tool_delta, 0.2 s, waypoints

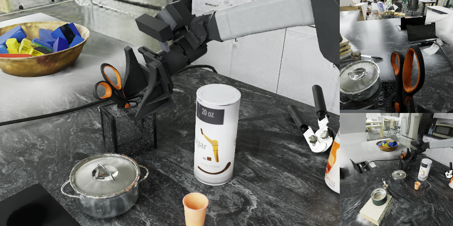R -78 385 682, -79 35 -51, -54 0 84, 73. Camera 488, 0 50 86, 100 0 0

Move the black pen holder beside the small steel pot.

R497497500500500502500
